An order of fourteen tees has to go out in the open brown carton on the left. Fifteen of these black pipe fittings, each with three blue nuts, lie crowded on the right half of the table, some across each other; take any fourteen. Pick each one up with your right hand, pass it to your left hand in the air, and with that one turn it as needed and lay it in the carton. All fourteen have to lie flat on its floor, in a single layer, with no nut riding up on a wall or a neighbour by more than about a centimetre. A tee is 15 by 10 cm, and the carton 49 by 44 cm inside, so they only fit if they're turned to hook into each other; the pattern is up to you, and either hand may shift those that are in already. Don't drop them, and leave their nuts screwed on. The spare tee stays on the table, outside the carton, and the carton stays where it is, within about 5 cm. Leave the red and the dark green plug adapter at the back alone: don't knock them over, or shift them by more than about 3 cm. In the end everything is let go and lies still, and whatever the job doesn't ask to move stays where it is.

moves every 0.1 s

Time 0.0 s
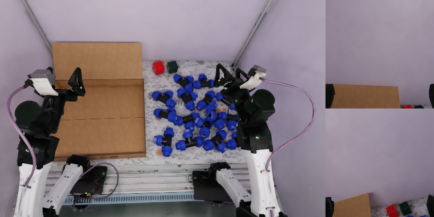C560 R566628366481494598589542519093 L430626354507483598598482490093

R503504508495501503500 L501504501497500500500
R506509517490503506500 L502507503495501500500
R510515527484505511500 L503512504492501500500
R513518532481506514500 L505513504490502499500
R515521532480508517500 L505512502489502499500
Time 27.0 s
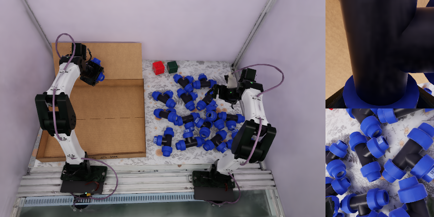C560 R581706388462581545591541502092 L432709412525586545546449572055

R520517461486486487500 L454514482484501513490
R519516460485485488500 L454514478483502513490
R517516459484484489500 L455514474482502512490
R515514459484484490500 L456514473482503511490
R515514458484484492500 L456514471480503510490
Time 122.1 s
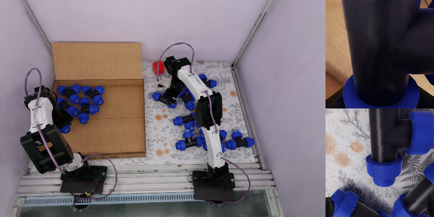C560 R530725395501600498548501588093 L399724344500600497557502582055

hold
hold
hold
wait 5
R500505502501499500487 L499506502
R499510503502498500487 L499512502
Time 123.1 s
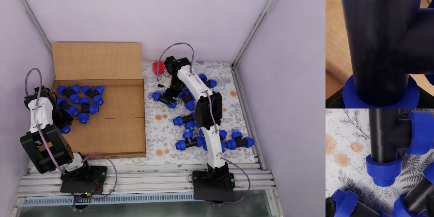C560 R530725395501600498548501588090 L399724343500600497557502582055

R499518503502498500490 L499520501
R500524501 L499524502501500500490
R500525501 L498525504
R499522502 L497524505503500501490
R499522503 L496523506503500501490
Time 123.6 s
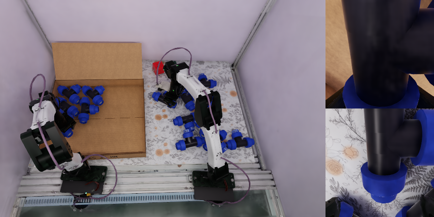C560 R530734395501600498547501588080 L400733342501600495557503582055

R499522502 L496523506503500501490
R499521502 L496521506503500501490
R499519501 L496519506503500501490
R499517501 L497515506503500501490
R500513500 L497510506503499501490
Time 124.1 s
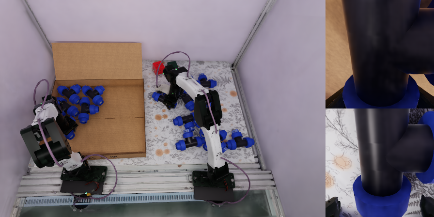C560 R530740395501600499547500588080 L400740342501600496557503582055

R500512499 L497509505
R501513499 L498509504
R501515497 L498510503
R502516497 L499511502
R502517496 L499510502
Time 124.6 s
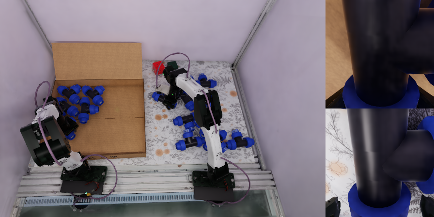C560 R529743396500600501547499588080 L400743343501600497557502582055

R502515496 L499507502
R502512496 L499504502
R502509496 L499503502
R502508496 L499503501
R502508495 L499503501
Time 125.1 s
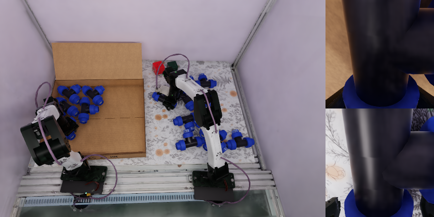C560 R529744396500600501547499588080 L399744343500600498557502582055

R502507496 L500502500
R501504498 L500502499
L501502499
L501502498
L501501498
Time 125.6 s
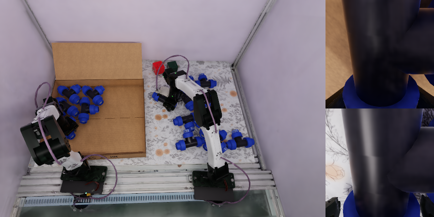C560 R530746395501600500546500589080 L399744344500600499556501583055

L501501498
L501501498
L501501498
R500500499500500500461 L501501498499500500514
R500500499500500500461 L501501498499500500508
R500500499500500500474 L501501498499500500507
R500500499500500500487
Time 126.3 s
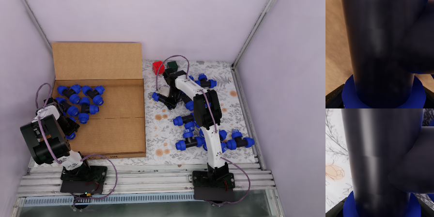C560 R530746395501600500546500589055 L399745343501600497556502583063

R500500499500500500487 L499497502
R500500499500500500487 L499497502
L498497503
R500490499 L498482503
R500480499 L499467503
R495469500502504504490 L501448509504500500500
R490457503504508507490 L504435515507500500500
R485454506506512511490 L512442520510500497500
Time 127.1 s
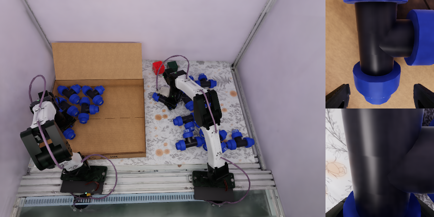C560 R530745394501600498548501588055 L397732347498600503555499583063

R481452508509514514490 L520454523512500494500
R477451511511515517490 L526467525513501492500
R475452511512515519490 L528471531515501490500
R474456511512516520490 L528469537518501490500
R474461511511515519490 L526468538520501490500
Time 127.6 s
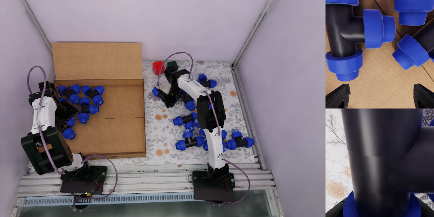C560 R526739394491600503561503579055 L405722355505599516555484582063

R473461512511515520490 L527467540521502490500
R472460513511515522490 L528466543523502489500
R473458514511514522490 L528467543522503490500
R472455514511514523490 L530465544523504489500
R471453515512514524490 L532463544524505488500
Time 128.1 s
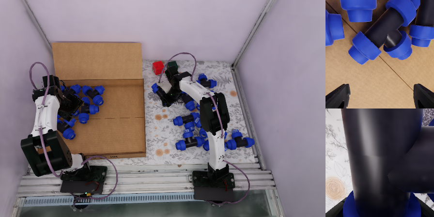C560 R522736394478597509572510569055 L414715366516593532554465576063

R473455514511513523490 L530463542523505488500
R472453512511513524490 L533461542524506487500
R470451513511512525490 L535459542524507486500
R471452512511511524490 L534460538523507487500
R471449512511511526490 L536458537523508486500
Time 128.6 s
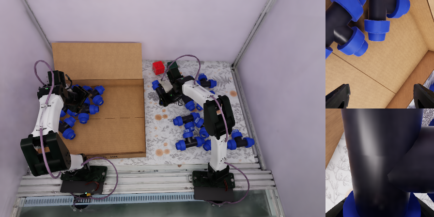C560 R517733392464592516579521557055 L424709377529583547551445566063

R471447511510511527490 L538456536524509485500
R473448511510510526490 L536457533522509486500
R472445510510509527490 L540456531523511485500
R471443509510509528490 L542456528522512485500
R473445508510507526490 L539459525521512486500
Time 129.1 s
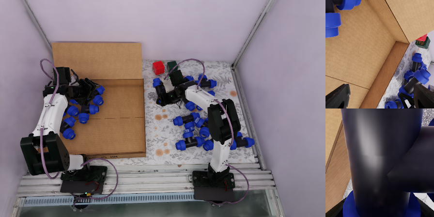C560 R513729390451584522581536546055 L435701385544569557547428551063

R473442506509507528490 L542460521520514485500
R473439504509507530490 L544461519520515484500
R476442504509506527490 L539467515517514486500
R476439501508505529490 L543469511516516485500
R474435499508504531490 L545471508516518484500
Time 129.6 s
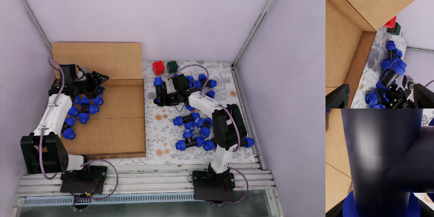C560 R509724387439575526578550537055 L446692390558554561541416535063

R477440500509503528490 L539477506513516486500
R478437495508502530490 L543477503514518485500
R477433492508501532490 L545475500514520484500
R480437495508500528490 L538478499513517487500
R481434489507499529490 L541478494513519487500
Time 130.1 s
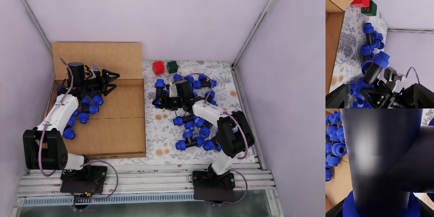C560 R507719381426561528567568528055 L460687391575537554532407520063

R481431485507498531490 L542478490514521486500
R484431473505496534490 L547479483515525485500
R486430466504494536490 L550482478515528484500
R486433478507494530490 L536483482513521488500
R488434477507493529490 L533484479513521489500
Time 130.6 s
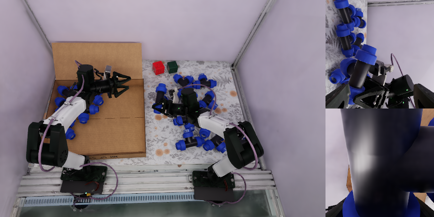C560 R505711370412541525546586520055 L475685387590520538520402505063

R490435473507492528490 L532485476514522489500
R493441472507492525490 L529489476512520491500
R495443465506490525490 L530494471511522491500
R496443466506489524490 L526494470511521492500
R498446464506488523490 L525495469512521492500
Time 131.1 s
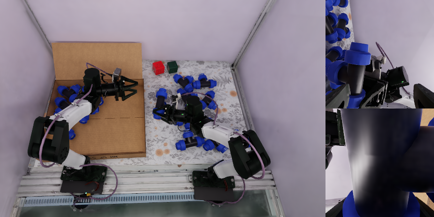C560 R505705359406526520529594515055 L483684380597510523511401496063

R497450473508490519490 L519496475510516494500
R497452476509490518490 L517496477510514495500
R497456479509491516490 L515496479509513495500
R498460478509492515490 L515498479508512496500
R498461480509492513490 L514501480507512496500
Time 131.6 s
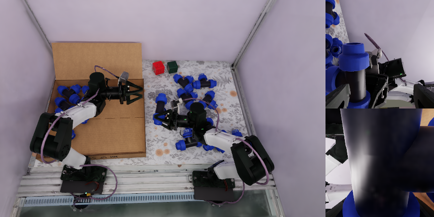C560 R505702349402515512516598510055 L490685373600504508505401489063

R498461483510493513490 L511501483506510497500
R498462486511494512490 L509499485507509497500
R498464487511494511490 L509500486506508497500
R498465487511494510490 L509500485506508497500
R499465487511494511490 L509501485505508498500
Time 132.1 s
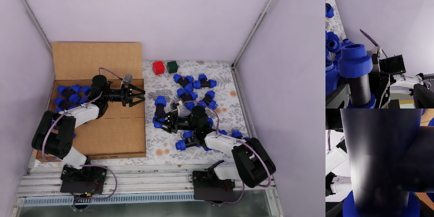C560 R505700345401510508511599509055 L493686370600502502502401486063

R499467489511495510490 L507500487505507498500
R499468491511496509490 L505499490505506498500
R499468494511497508490 L503499492505505498500
R499468496512497508490 L503500493504505499500
R499470497511497508490 L503500492504504499500
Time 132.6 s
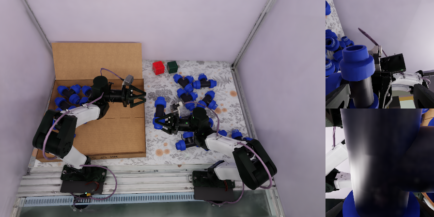C560 R505698343401508507508599509055 L494686369600501500501401485063

R499472497511497507490 L503500493503504499500
R499474498510498507490 L502500494503503499500
R499477499509499506490 L501500496503502500500
R499483501507499504490 L500500498
R498490502504500502490
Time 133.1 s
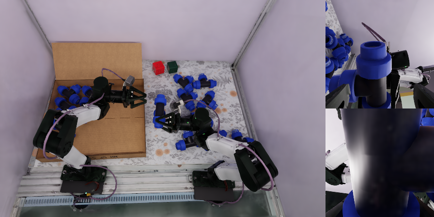C560 R505693342400502505502598517055 L494686367600500497499402482063

R498494502
R499497503
R499499502
R500501502
R500501502
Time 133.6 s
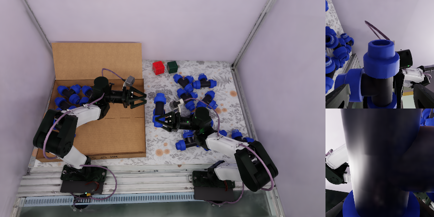C560 R505691342400500504501598519055 L494687367600501497500402482063

R500502501 L500497500
R500502501 L500497500
R500502501 L500496500
R500502501 L500496500
R500502501 L500496500
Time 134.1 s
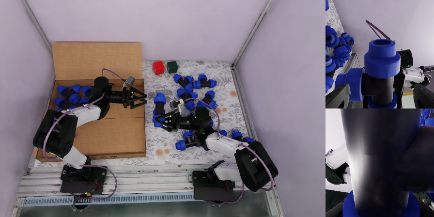C560 R505691342400501504501598519055 L495687367600501497500402483063

L500496501
L500496501
L500497501
L500498501
L500498501
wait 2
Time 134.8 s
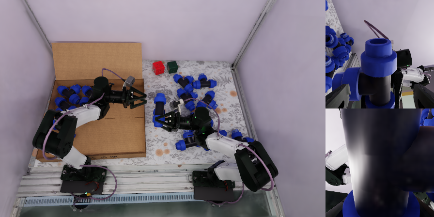C560 R505691343400501505502598518055 L494686367600501497500402482063

L505500501500501499530
L509501502499502498530
L516502502499503498521
L521505504498502498500
L524506505
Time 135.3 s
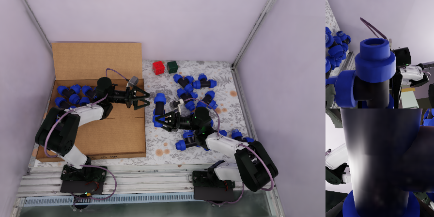C560 R505691343400501505502598518055 L499686365600499493498402481092

L526505504
L525504505
L522504506
L518506508
L512507508498498501500
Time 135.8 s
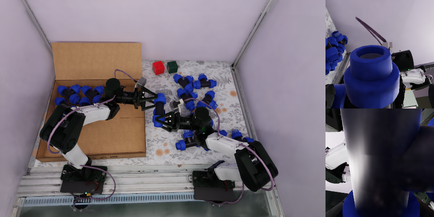C560 R505691343400501505502598518055 L507685364600498492497402481092

L510507508498498501500
L510508507498498501500
L511509506497499501500
L512511506497499502500
L512510506497499502500
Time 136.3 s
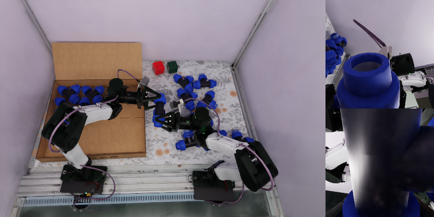C560 R505691343400501505502598518055 L510685365600498493496402480092

L510510506497499502500
L508510506
L505511506498499502500
L503512507498499502500
L503511506
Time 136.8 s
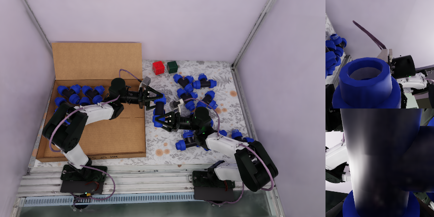C560 R505691343400501505502598518055 L512684365600498493497402481092

L503511506
L502509505
L501506503
hold
hold
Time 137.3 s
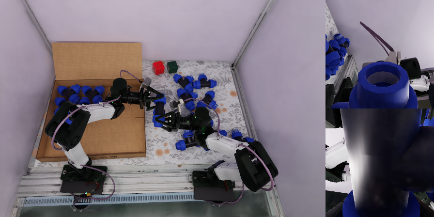C560 R505691343400501505502598518055 L513687366600500494499401483092

hold
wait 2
L500500500500500499460
L500500500500500499460
L500500500500500499460
L499499499499500500485
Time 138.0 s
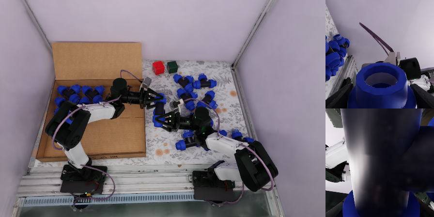C560 R505692343400501505502598518055 L513687366600499494498402482055

L499500499499500500486
L499500499499500500486
L499500499499500500486
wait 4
R500500500500500500540
R500500500500500500540
R500501500500500500532
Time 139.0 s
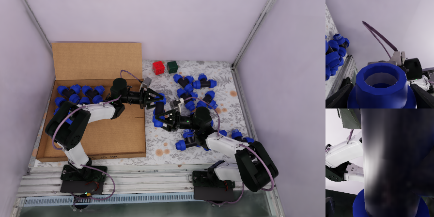C560 R505689343400499505500598522092 L513687366600499494498401483055

R500506499497500499500
R500510499496500498500
R500511499495500498500
R501510500495500498500
R515510500495500498500 L486498501
R529510499495500498500 L471498502
R531508514494504496500 L464500511499495501490
R526503528493508495500 L462496520499490502490
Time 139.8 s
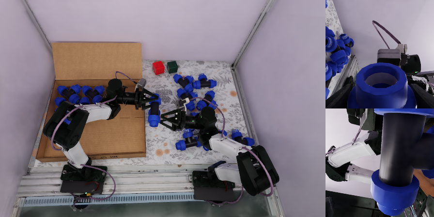C560 R511690345400500509502598520093 L506690369600501498501401487055

R515502532492508495500 L470492521499489503490
R509501540492509494500 L475498520497488505490
R509503545492512493500 L477504523495486507490
R509505546492513493500 L478507524495485507490
R510506548492514492500 L476509525495484508490
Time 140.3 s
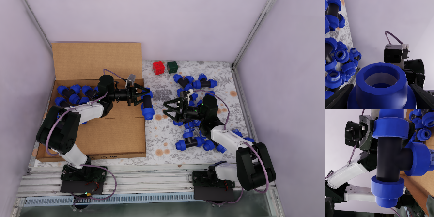C560 R514688359402506519509599513093 L497691377599507514508401493055

R512509551491515492500 L474508525495484509490
R513509550491515491500 L475506523496485508490
R516511550491516490500 L473506522496485509490
R517512549491516490500 L473505521497485510490
R518512547492516490500 L473503520497486510490
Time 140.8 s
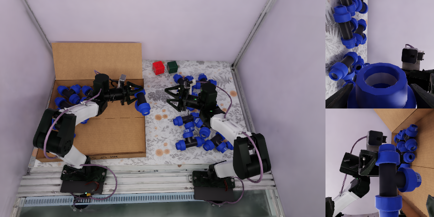C560 R517689376407517533519598504093 L487699384593520531519402507055

R520516547491516489500 L471502519498486510490
R523517547490516487500 L470501518498486511490
R523516544491515488500 L471501515498488510490
R526518543490515486500 L469501513497488511490
R529521541489515485500 L467502511497488512490
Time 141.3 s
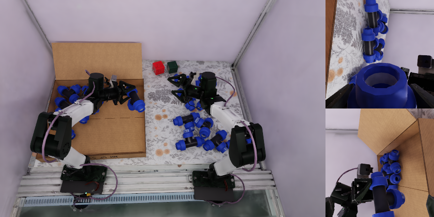C560 R522692391416530545530595493093 L478704389584534543528406518055

R527520536490513486500 L470501508497489511490
R531522535490514485500 L467502505496489513490
R534525533489514484500 L465504503495489514490
R531522528489512486500 L469501502497491512490
R535524527489512484500 L465503499495491514490
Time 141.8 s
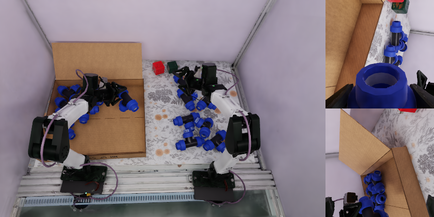C560 R530697404429547553542588479093 L465710390570550551538414532055

R538525525487512483500 L463505495494491515490
R533522520489510485500 L469501495495493513490
R537524518488509484500 L466502491494493513490
R540527514487509483500 L464503487492493514490
R535523511488508485500 L469501488494495512490
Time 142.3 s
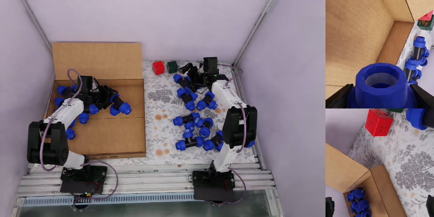C560 R540703414445564553554576464093 L452716387553567551547426548055

R539524510487508484500 L467501484492495514490
R540525506486508483500 L466502480491495514490
R537521505487507484500 L470500481492496513490
R540523502486506483500 L468500477490496513490
R542524498485506483500 L468501472488497514490
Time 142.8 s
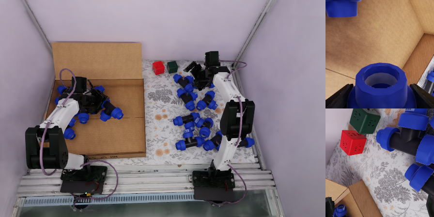C560 R550709418461578549563561452093 L441720380538581546553441560055

R539522497486505484500 L471500474489498512490
R541522494485505484500 L469500469488498513490
R542523491483504483500 L469499465487499513490
R540520491484503484500 L472498466487499512490
R542520488483503484500 L473497462486500512490
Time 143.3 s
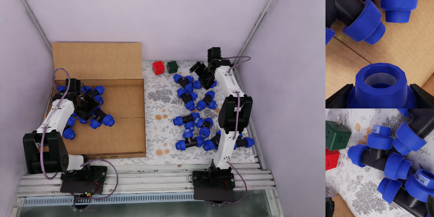C560 R561714420477589540570543443093 L430723370523591534557459571055

R543521483482503484500 L473497459484500512490
R540519483483502485500 L475497459484501511490
R541519481482502484500 L475495456483501511490
R540518479482501484500 L477495454483502511490
R538517478482501485500 L479494455483502510490
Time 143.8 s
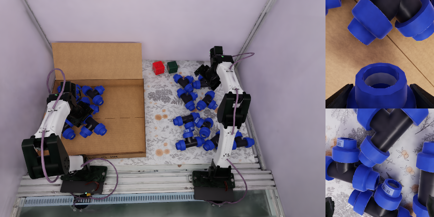C560 R572719418492596527575524438093 L421724357510598519560479577055

R532514479485501488500 L485494463486502507490
R529513480486501490500 L488496467487502506490
R526512482487501491500 L490497470488503504490
R525512484488501492500 L491497472489503504490
R523512485489501493500 L492497473490502503490
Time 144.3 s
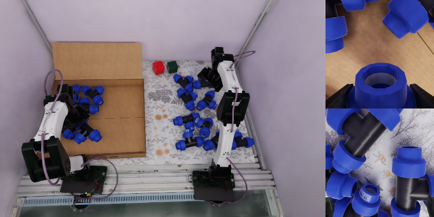C560 R578722415501598517577510437093 L417724350504599510562490578055

R522512484490501494500 L494498474490502503490
R520509485491501494500 L495499475490502502490
R519508487491501494500 L496500474490502501490
R518509487491501494500 L496501474490502501490
R518509487491501495500 L497501473489502501490
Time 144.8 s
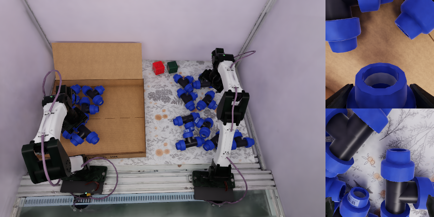C560 R581724414505599513578504438093 L415724347501600507562495578055

R517508487492501495500 L499501475490502501490
R516506488493502496500 L500501478491502500490
R514504489494502497500 L501501480492502499490
R512504490494502497500 L501500481492502499490
R512504490494502497500 L501500482492501499490
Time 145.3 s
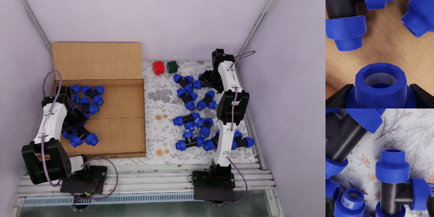C560 R583724413506599511578502438093 L414724346499600505563497578055

R512504490494502497500 L501500482492501499490
R510504490495502498500 L501500484493501499490
R507503492496501499500 L501500487494501499490
R503501496 L501500491496501499490
R500501498 L501500495
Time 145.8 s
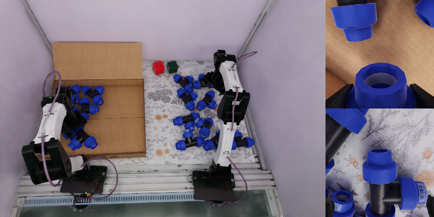C560 R586725411509599506577497436093 L414724341500600498564501577055

hold
R498500501
R499500502
hold
L500500502
L500500502
L500500502
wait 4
R499506503500499500494 L501506503
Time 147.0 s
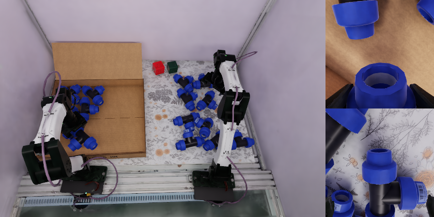C560 R586725411509599506577497437093 L415724341501600497564502577055

R499512506500499500494 L502513504502500500490
R500519506500499500495 L502520503
R502523506 L503524502
R502524505 L502523503
R502526503 L501523505
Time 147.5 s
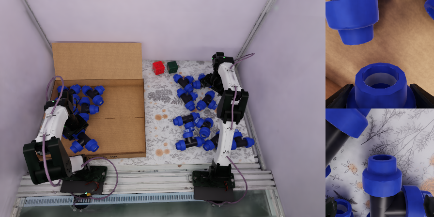C560 R586731412509599506578497437087 L415731340500600498564501577055

R502527502 L501524505
R502528502 L501525505
R502527502 L501523504
R503525502 L501520504
R503521502 L501517504
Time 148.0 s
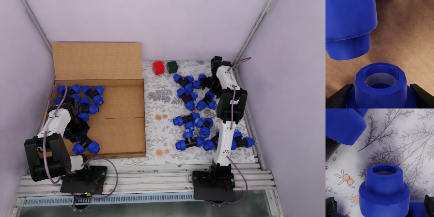C560 R586739413509599506578497438087 L415738341500600499564501577055

R502516500 L501512504
R502514499 L501511503
R501514498 L501511502
R501515498 L502512500
R501517497 L502513500
